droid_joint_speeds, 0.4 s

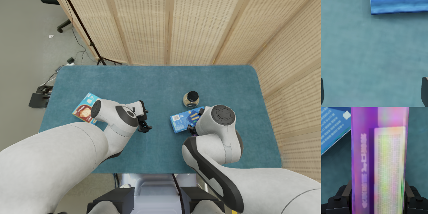R joints 12 -10 -6 -160 -3 150 -14, 373 -211 128, 0 -1 -100, -38 -92 1, 36. L joints -24 12 4 -141 -74 152 78, 466 42 96, 12 -51 -85, -97 -25 1, 85. Camera 239 -21 859, 37 0 -93, 0 -100 0

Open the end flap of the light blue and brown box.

[0.06, 0.04, 0.16, 0.04, 0.05, 0.00, 0.48, 1.00, 0.17, -0.01, 0.14, 0.04, 0.24, -0.22, 0.11, 0.00]
